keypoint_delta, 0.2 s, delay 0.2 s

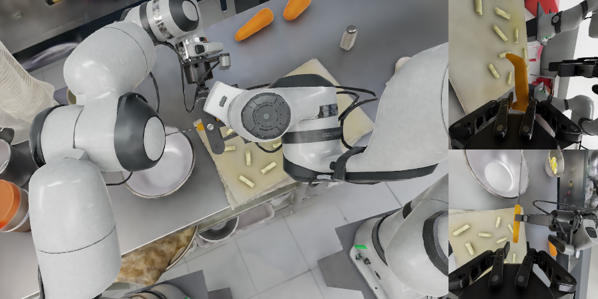R -67 681 394, -21 84 51, -24 -55 80, 44. L -148 748 412, 16 56 -81, 16 -82 -54, 40. Camera 886, -13 91 39, 99 14 0

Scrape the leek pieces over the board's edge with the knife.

R483508503497504490497502499 L498496502508525520521460476
